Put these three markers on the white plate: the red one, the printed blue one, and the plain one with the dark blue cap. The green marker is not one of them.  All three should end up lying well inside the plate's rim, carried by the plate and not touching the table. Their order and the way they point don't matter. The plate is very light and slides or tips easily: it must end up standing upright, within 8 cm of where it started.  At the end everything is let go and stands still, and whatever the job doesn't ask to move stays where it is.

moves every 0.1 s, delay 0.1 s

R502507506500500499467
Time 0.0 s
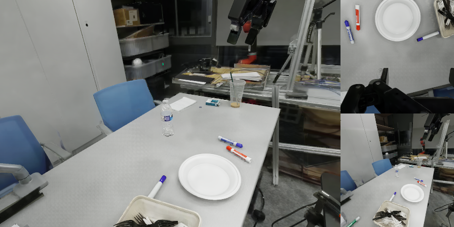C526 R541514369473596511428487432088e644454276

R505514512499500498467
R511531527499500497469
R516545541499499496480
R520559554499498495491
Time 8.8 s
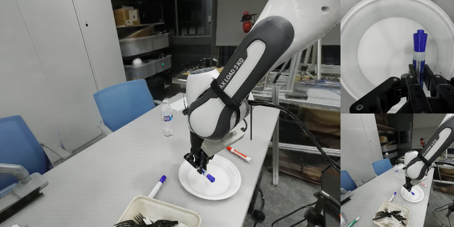C526 R518614370501600500416501446017e582471310

R500498499
hold
hold
hold
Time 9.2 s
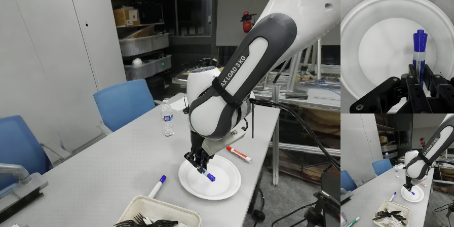C526 R519614369501600500416501446017e582471309

hold
R498508500
R496516500
R496525500
R495533500
R493534502
R492532503
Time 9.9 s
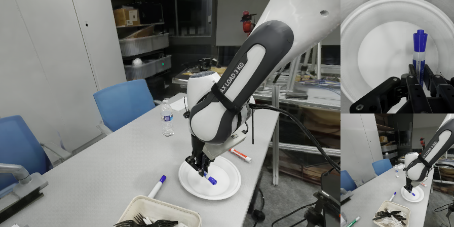C526 R520618368502600500416502446017e580472310

R491526505
R490520506500501503490
R489515506499501503490
R489513506499501503490
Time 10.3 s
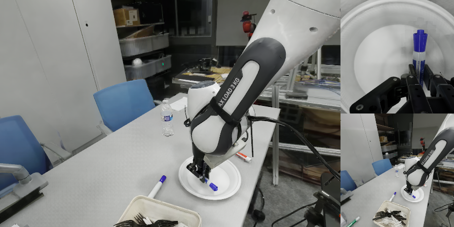C526 R520623368503600501416503445017e578475311

R489511506499501503490
R489510506499501503490
R489509506499501503490
R489509506499501503490
R489509506499500503490
R489509506499500503490
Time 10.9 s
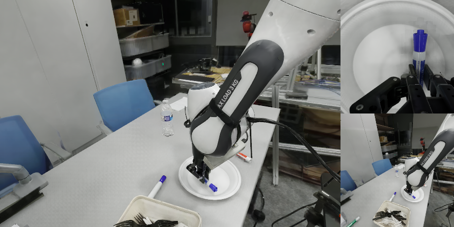C526 R520624368503600500416502446017e577475311

R491509505
R494507504
R497504503
hold
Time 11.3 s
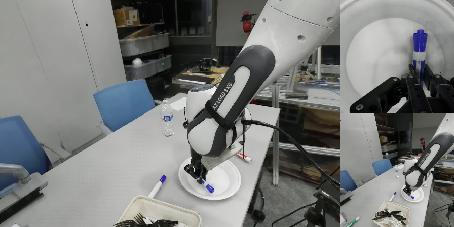C526 R518626369501600500416500446017e576477313

hold
R500497499
R501497498
R501498498
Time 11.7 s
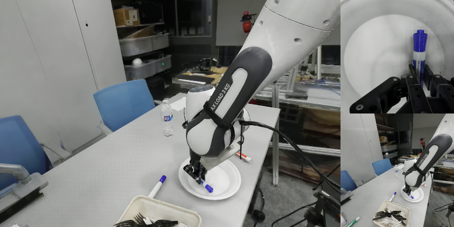C526 R517627370500600500416500446017e575478314

R502498498
R502498498
R502498498
R502498498
R502498498
R502498498500500500538
R502498498500500500538
R502489498500500500538
R502481498500500500529
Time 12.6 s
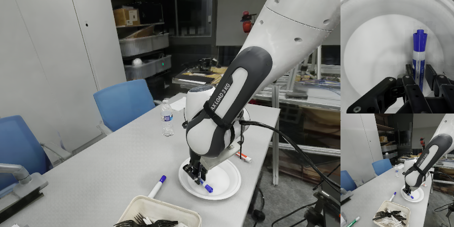C526 R517627370500600500416500446030e576478313

R496464497500505500519
R491450496500510499509
R471447493499521498500
R452448490499530497500
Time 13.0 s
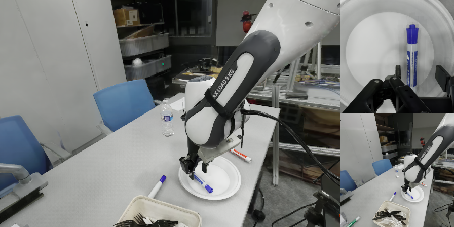C526 R514618369498600500413498450055e578474311

R435465490500538497500
R426482492501543496500
R429503496501547495500
R434518500501548495500
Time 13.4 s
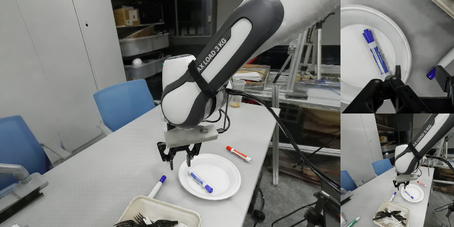C526 R497603364496600498402496483055e577473305

R445530505501547495500
R455534507501545495500
R467532508501537496500
R476528508501529496500
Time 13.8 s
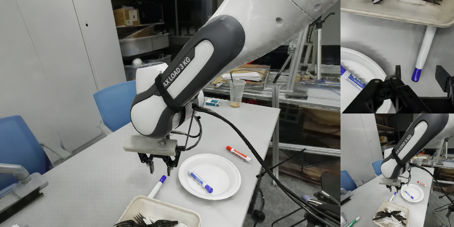C526 R482608362497600499404498527055e568482303

R485520507501519496500
R491513507501511497500
R494508506501506497500
R496505504501504497500
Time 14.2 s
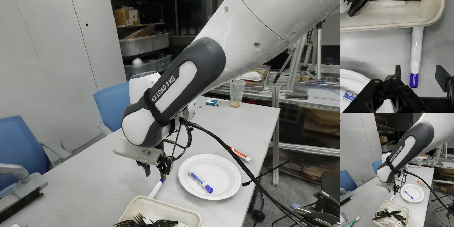C526 R478613363498600499410498543055e563487303

R497505503501504497500
R497506502500504497500
R497506502501503497500
R498506502
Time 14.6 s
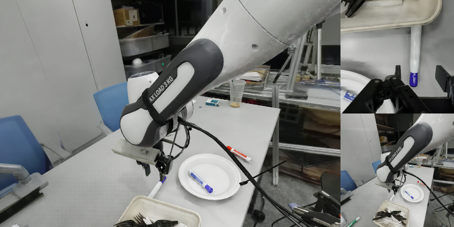C526 R477613363499600499411499546055e562488303

R498504502
R500502501
hold
R501498501
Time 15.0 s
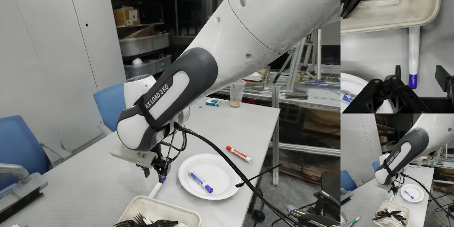C526 R477615364501600500412500547055e561491303

R501497500
R501498499
R502498499
R502499499
R502499499
R502499499
R502499499
R501507498
R500515496
R500525496
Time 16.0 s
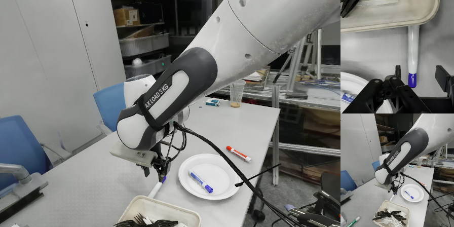C526 R477615364501600500412500547055e561491303

R499534497
R498534499
R496532501
R493524503500500503500
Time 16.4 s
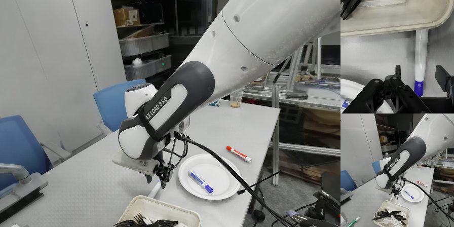C526 R478621362503600500412503547055e559493303

R492519504500500503500
R491513504500500504500
R490511504500499504500
R490509504500499504500
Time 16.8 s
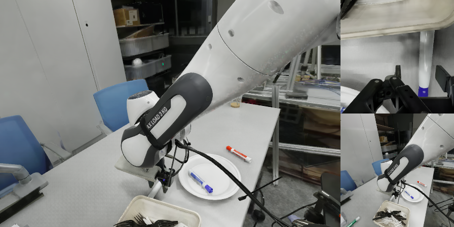C526 R479625362503600499412503547055e558496303

R490508504500499503500
R490507504500499503500
R490507504500499503500
R491507503500499503500
R491507503500499503500
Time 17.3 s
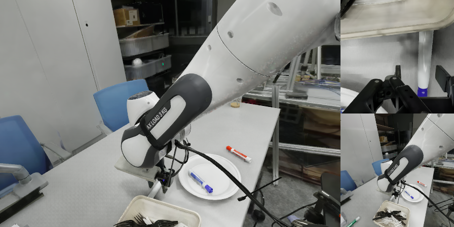C526 R479626362503600499412503547055e558496304

R492507503501499503500
R494505503
R497503502
hold
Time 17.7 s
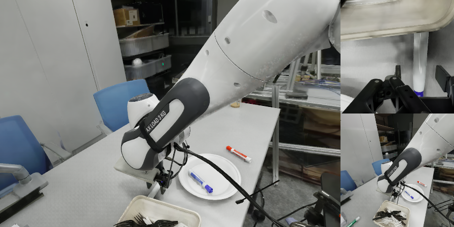C526 R477628363501600500412501547055e557497304

hold
R500498499
R501498499
R501498499
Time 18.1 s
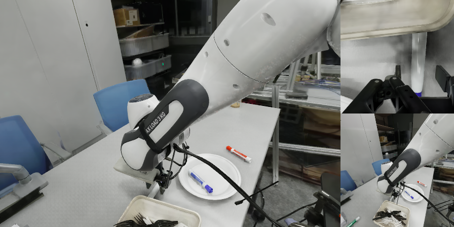C526 R476628363500600500412500547055e557498304

R501499499
R501499499
R501499499
R501499499
R501499499
R501499499499500500460
R501499499499500500460
R501499499499500500460
R502499499500500500460
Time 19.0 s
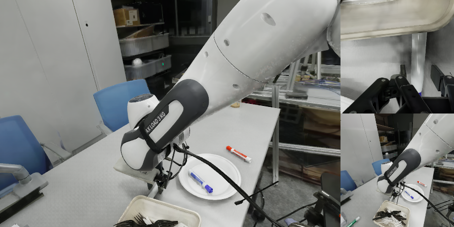C526 R476628363500600500412500547036e557498304

R502499499500500500468
R502499499500500500478
R505495506500500500482
R508492512500500500482
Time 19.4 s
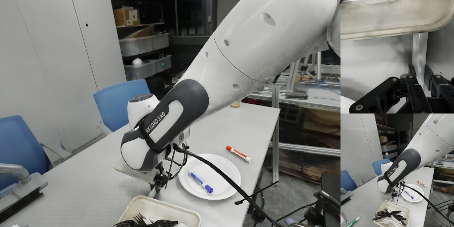C526 R476628363500600500412500547018e557498305

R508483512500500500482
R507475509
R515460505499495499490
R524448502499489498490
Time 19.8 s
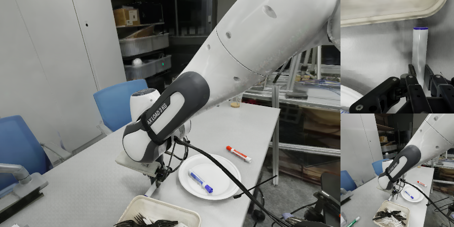C526 R476624367498600500411498546018e559495306

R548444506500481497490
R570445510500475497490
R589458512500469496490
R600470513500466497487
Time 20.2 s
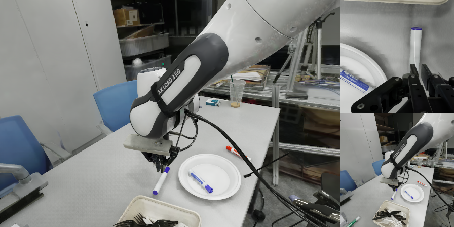C526 R485610371498600500404498529008e567484306

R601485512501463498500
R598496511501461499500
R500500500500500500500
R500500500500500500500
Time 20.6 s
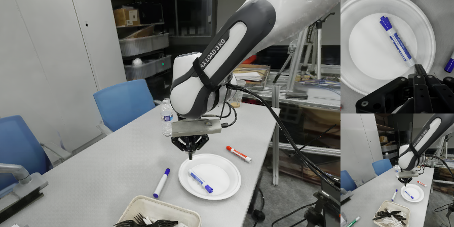C526 R512605376500600498400500496000e579472308

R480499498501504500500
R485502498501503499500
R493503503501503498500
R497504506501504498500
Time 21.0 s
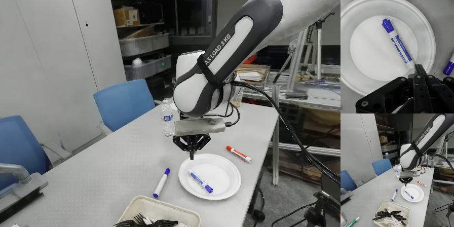C526 R510604375498600497400498495000e581471308

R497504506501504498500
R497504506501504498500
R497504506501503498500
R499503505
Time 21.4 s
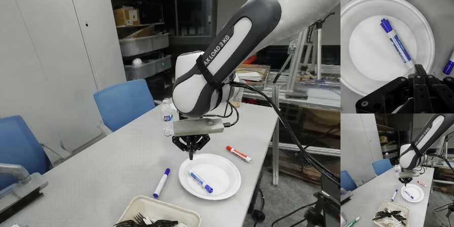C526 R509604375498600498400498497000e581471309

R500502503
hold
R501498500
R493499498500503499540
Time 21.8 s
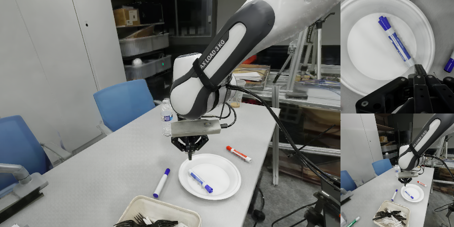C526 R509605376499600498400499499000e579473309

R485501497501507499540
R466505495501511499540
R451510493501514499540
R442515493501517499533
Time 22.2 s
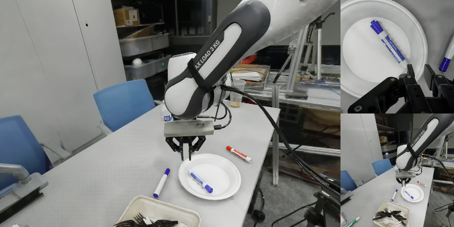C526 R504605375500600499400500506027e577475308

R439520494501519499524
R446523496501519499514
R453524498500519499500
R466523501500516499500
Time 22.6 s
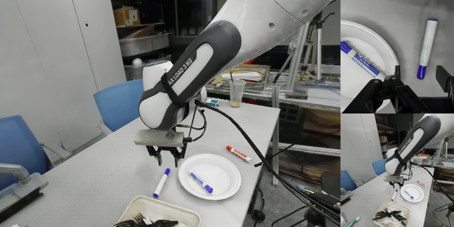C526 R488609372502600501403501524056e568483307

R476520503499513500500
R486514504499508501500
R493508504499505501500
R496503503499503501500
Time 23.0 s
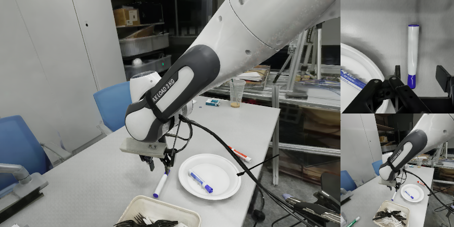C526 R481614372503600501406502535056e562490307

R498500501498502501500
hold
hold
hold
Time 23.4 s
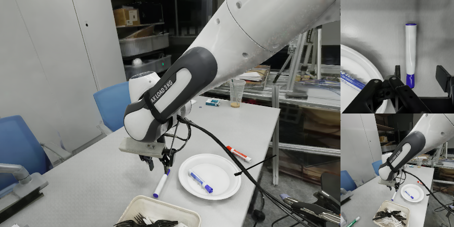C526 R480614372503600501407502536056e562492307

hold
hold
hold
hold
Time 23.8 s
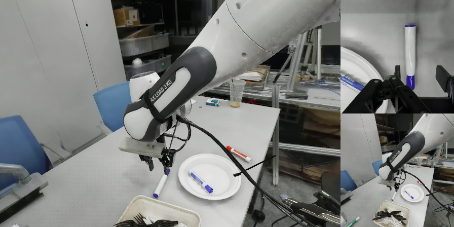C526 R480615372503600500407502538056e562492307

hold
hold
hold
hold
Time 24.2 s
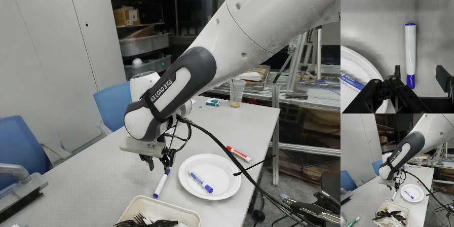C526 R480615372503600500407502538056e562492308

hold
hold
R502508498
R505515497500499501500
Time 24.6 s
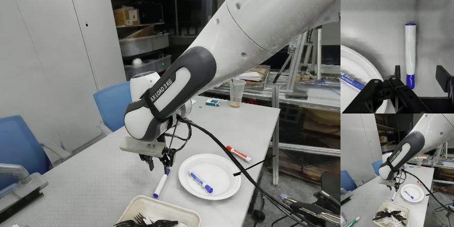C526 R480615372502600500407502537056e562492308

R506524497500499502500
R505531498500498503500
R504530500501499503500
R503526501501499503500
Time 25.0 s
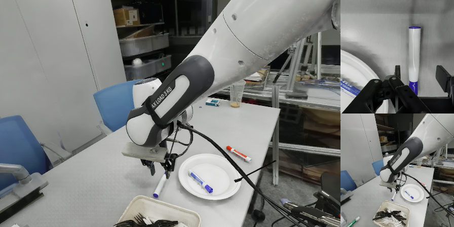C526 R481621371502600498407503535056e561494309

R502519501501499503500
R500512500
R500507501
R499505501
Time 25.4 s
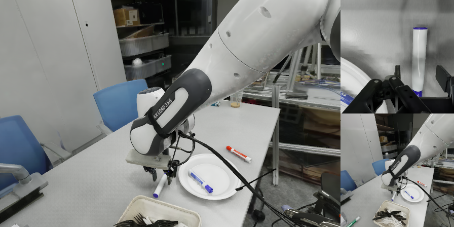C526 R482627371501600497406502535056e560497310

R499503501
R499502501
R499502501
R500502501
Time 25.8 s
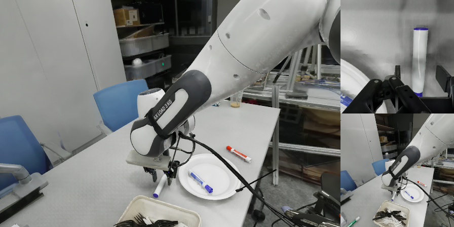C526 R482627371501600497406502534056e559497310

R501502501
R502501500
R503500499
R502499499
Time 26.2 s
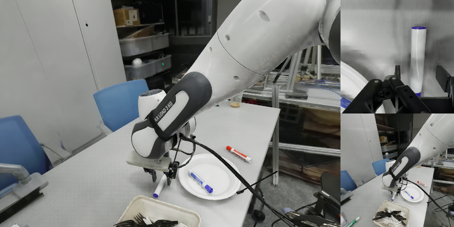C526 R481628372499600499406500534056e559497310

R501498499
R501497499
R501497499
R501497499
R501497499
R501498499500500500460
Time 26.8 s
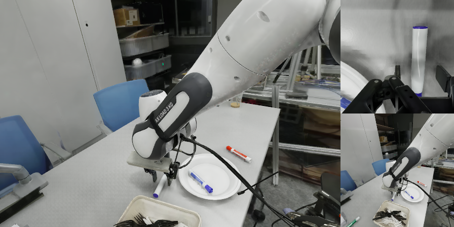C526 R482628372499600499406500534056e559497310

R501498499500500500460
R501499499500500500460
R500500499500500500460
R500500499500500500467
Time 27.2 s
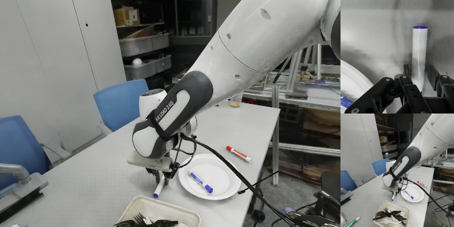C526 R482628372499600499406500535022e560497310

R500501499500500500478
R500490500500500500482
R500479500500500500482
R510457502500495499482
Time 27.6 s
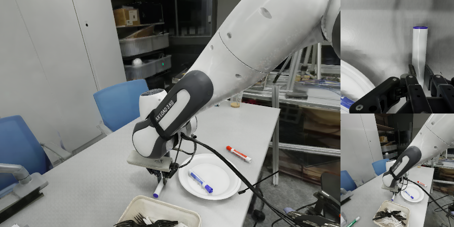C526 R482627372499600499406499535018e560495310

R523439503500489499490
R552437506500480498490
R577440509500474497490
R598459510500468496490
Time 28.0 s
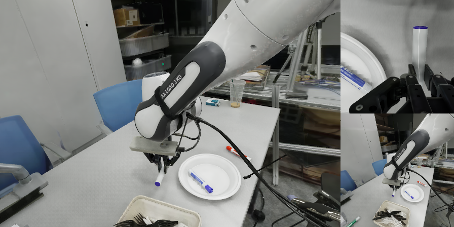C526 R486613374497600500403497523018e567486309

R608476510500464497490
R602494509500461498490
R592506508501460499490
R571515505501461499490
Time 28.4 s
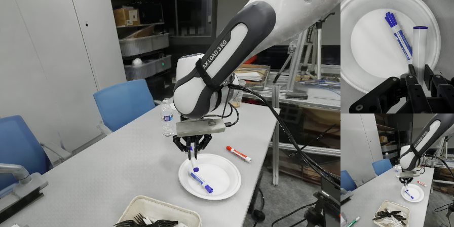C526 R515607378499600498401499487018e581472310

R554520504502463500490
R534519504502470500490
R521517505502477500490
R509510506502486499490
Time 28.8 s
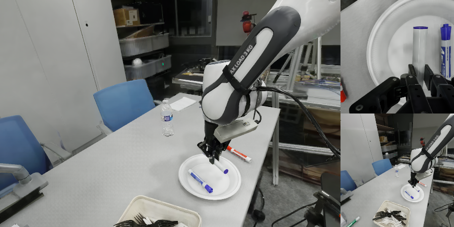C526 R533614377500600497412498452018e587468313

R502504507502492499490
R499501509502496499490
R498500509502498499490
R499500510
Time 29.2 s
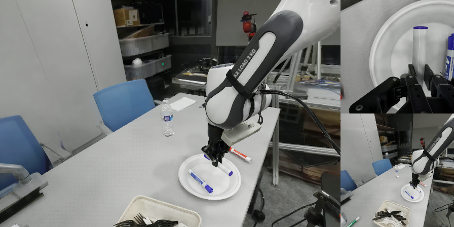C526 R533615377500600497415498447018e588468314

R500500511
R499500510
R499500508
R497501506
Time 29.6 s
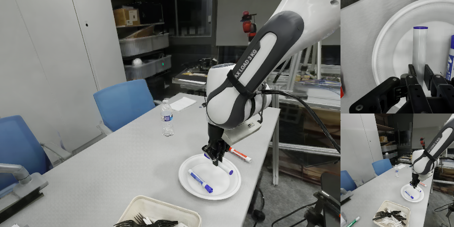C526 R534614378500600498416499445018e588468314

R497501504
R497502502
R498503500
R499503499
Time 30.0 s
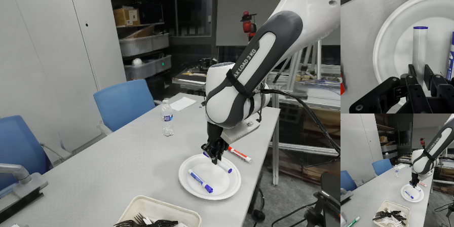C526 R533614380500600499416499445018e588469314

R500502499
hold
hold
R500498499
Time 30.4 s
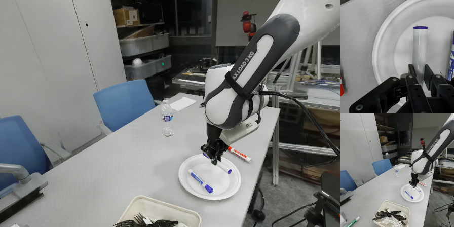C526 R533615380500600499416500446018e587469315

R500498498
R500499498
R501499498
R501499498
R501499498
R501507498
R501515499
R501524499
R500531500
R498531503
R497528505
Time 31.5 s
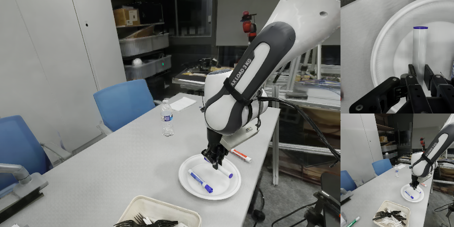C526 R534620378503600498416501446018e585471316

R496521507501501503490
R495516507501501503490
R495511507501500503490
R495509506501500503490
